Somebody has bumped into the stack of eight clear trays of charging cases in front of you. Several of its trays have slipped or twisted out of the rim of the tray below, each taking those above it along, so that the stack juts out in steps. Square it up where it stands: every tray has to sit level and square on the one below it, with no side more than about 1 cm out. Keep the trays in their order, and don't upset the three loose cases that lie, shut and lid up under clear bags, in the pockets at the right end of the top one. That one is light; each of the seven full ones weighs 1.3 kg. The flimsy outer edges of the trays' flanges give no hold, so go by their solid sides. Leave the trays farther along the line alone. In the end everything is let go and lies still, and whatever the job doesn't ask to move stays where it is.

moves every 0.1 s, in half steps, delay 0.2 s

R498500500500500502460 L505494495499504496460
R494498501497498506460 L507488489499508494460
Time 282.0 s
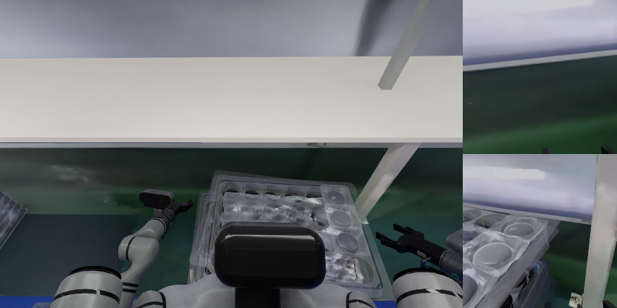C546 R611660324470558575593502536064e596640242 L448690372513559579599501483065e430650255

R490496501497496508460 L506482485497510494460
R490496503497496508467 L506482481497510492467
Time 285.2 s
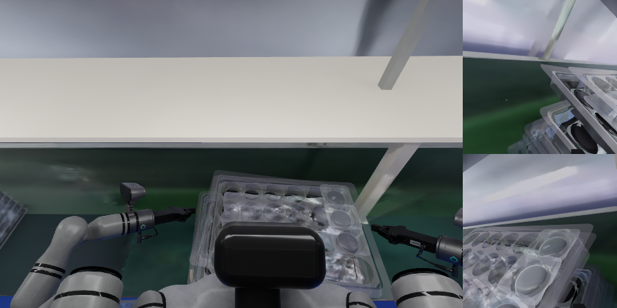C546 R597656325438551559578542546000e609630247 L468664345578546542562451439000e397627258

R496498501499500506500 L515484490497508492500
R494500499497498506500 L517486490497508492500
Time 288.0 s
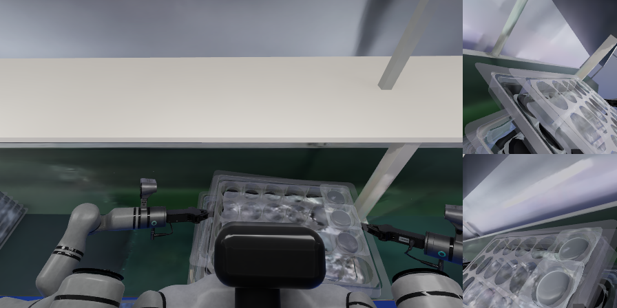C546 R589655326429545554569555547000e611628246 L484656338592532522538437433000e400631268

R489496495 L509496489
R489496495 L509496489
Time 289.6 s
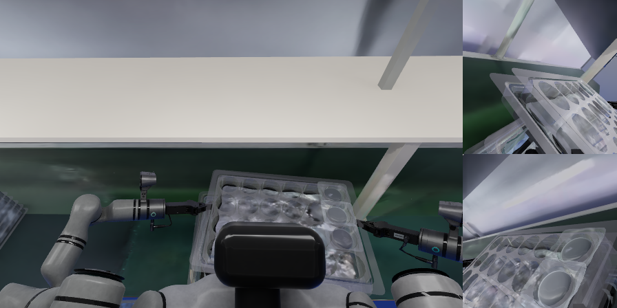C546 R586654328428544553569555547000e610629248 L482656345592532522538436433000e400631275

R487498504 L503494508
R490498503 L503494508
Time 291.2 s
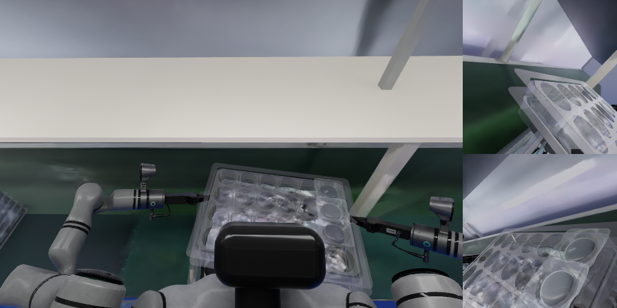C546 R584655331428544553569555548000e610630249 L480656352592532521537436433000e401630282

R504504500 L498500500
R508502499 L494500501
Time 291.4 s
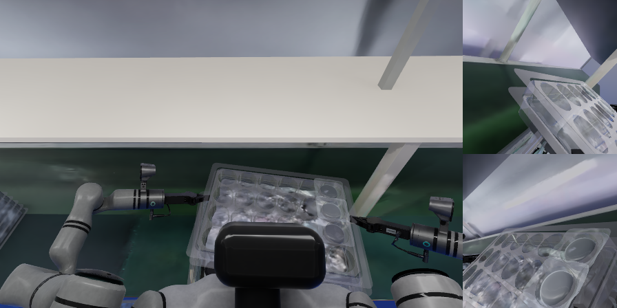C546 R584655332427544553568555548000e610631250 L480656353593531521537436432000e401630283

R510502499 L494500503
R506502501 L498498504
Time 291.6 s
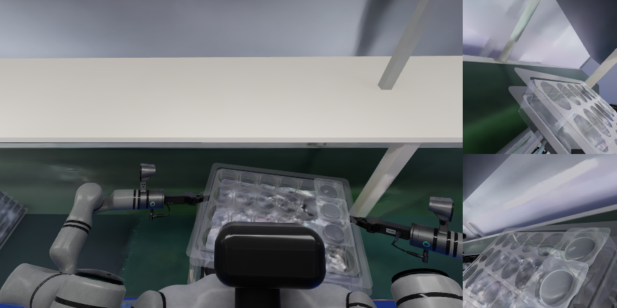C546 R584655331427543553568555548000e610630250 L479657352593531521537436432000e401630283

hold
hold
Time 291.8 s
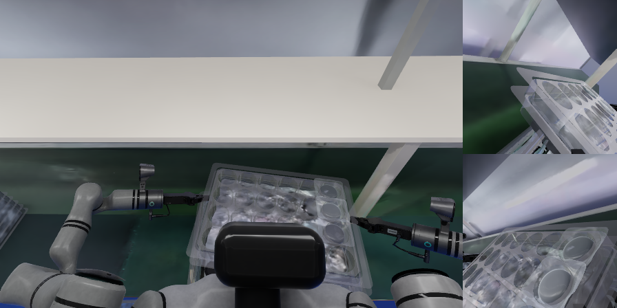C546 R584655331427543553568555548000e610630250 L479657353593531521537436433000e402630283

hold
hold
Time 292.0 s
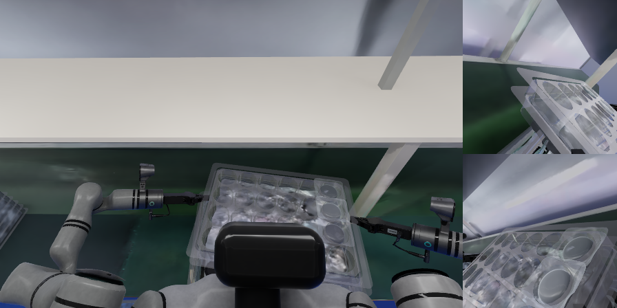C546 R585655331427544553568555548000e610630250 L479656353593531521537436432000e402630283

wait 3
L502500498
L506500499
L508500499
L508502497
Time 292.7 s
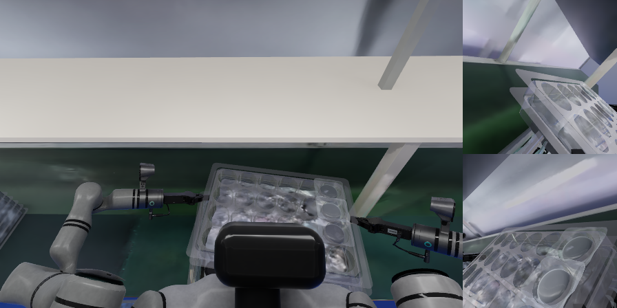C546 R585656331427544553568555548000e610630250 L479656353593531521536436432000e402630283

L506504497
L502504498
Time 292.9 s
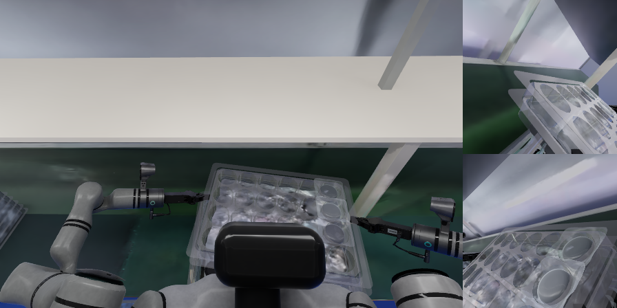C546 R585656331427544553568555548000e610630250 L480656353593531521536437432000e402630283

L500504498
L500504498
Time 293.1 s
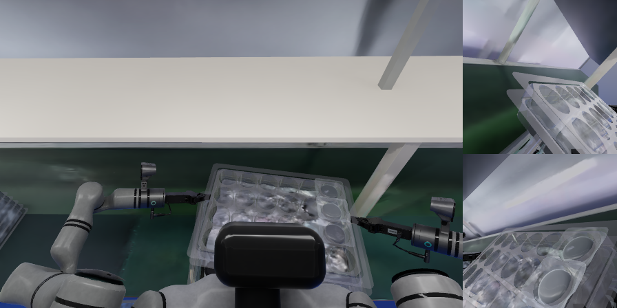C546 R585656331427544553568555548000e610630250 L480656353593531521536436432000e402630283

L500504498
L500504498
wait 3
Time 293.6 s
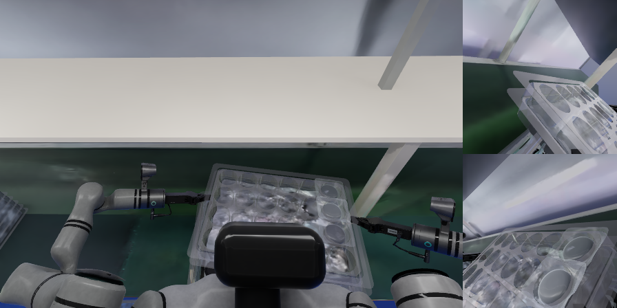C546 R585656331427544553568556547000e610630250 L480656353593531521537436433000e402630283

hold
R500504498494502503500 L498504498496500500500
R503506494489504507500 L497506494490498501500
R505512489484508512500 L493508489482494500500
R508516487480510516500 L485512488478490499500
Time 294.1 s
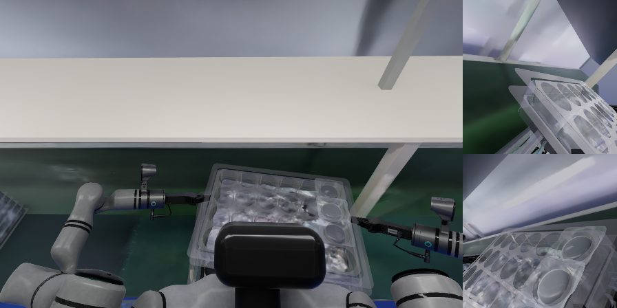C546 R585656331427544552568558545000e610630250 L480657352593532520537433435000e401630283

R508518483476512517500 L483516488474488501500
R508516483474512517500 L484514486472488501500
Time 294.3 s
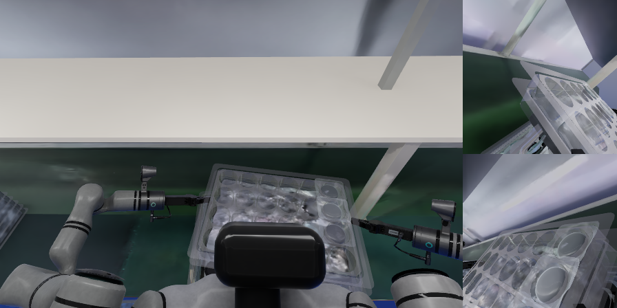C546 R586658330427544552565567535000e611629250 L479659350592534521539426445000e400629281

R508516483474512517500 L482514486474488501500
R508516483476512517500 L482514486474488501500
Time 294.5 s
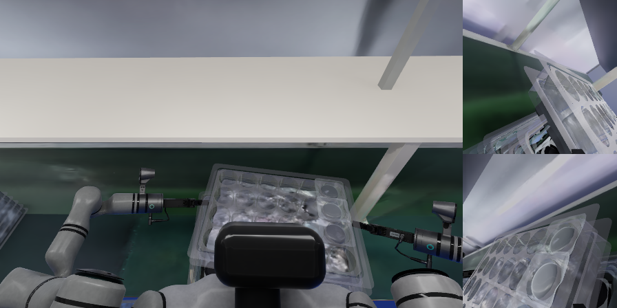C546 R587660328426544551563573528000e611629250 L478660349591535521541422453000e400629279

R506518481476514517500 L486514486472490499500
R504520480473514519500 L486514486472490499500
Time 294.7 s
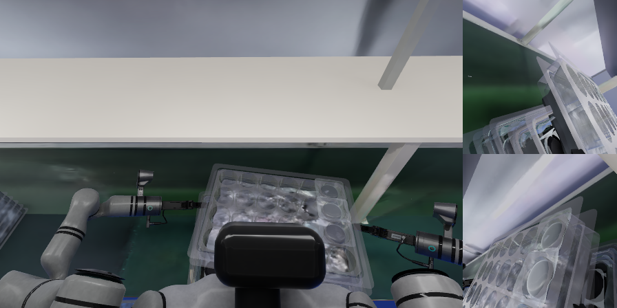C546 R588662327426544551558580516000e611629249 L476662347590538521543417466000e398628278

R498516484478512517500 L490514485474490501500
R492514487480510516500 L494512485478490501500
